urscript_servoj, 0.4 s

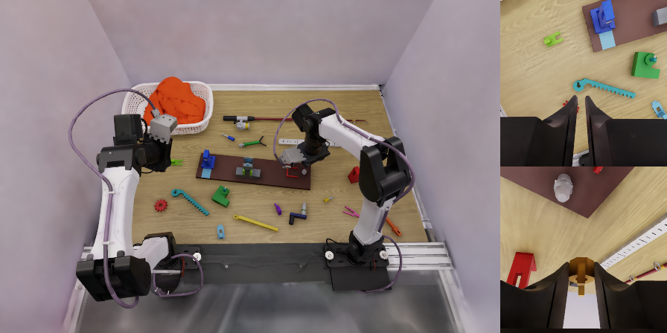R joints 24 107 81 -62 8 -92, 343 -212 78, 7 -11 -99, 89 45 1, 27. L joints 6 60 64 -57 18 23, 250 293 211, 59 -26 -77, -40 -92 0, 10. Camera -183 49 938, 49 -1 -87, -1 -100 1
servoj([0.4215, 1.8748, 1.4107, -1.0855, 0.1337, -1.6119]) # right
rq_move(175) # right
servoj([0.1011, 1.0511, 1.1097, -0.9899, 0.3198, 0.4006]) # left
rq_move(225) # left

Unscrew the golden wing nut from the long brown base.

servoj([0.3273, 1.9834, 1.4967, -1.1178, 0.1195, -1.2908]) # right
rq_move(255) # right
rq_move(224) # left
